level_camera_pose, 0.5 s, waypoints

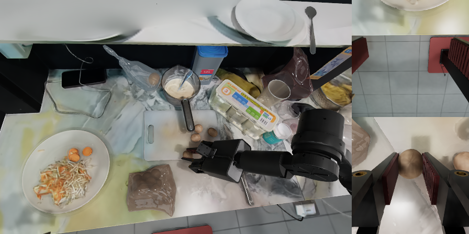R 104 566 118, -37 90 23, 49 -2 87, 27. L -278 475 -93, -1 100 -1, 100 1 8, 86. Camera 618, 10 91 41, 99 -11 0
R526642280463590523549498587027 L430619227499600499600501508086

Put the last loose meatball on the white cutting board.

R522643286463591520548500587025
